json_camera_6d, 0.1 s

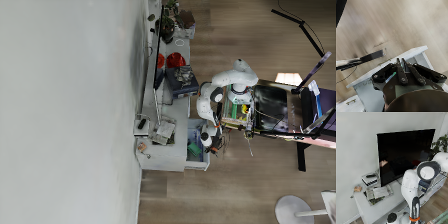R 410 364 2090, 30 47 83, -54 80 -26, 13. Camera 2320, 0 -50 -87
{"arm": {"position": [0.410, 0.364, 2.090], "rotation": [0.786, 0.371, -0.494, -0.541, 0.800, -0.260], "gripper": 0.013}}

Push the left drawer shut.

{"arm": {"position": [0.437, 0.391, 2.095], "rotation": [0.781, 0.326, -0.533, -0.492, 0.847, -0.202], "gripper": 0.002}}
